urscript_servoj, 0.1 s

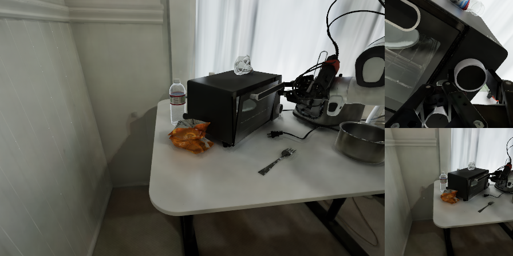R joints -9 31 15 -123 148 128 -24, 691 167 155, 84 51 -19, 53 -67 51, 42. Camera 18 666 366, 87 -16 -46, -18 -98 1
servoj([-0.1551, 0.5329, 0.2688, -2.1471, 2.5835, 2.2309, -0.4221])
rq_move(126)

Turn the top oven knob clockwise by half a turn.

servoj([-0.2697, 0.5642, 0.3826, -2.1266, 2.5458, 2.2477, 0.1411])
rq_move(247)
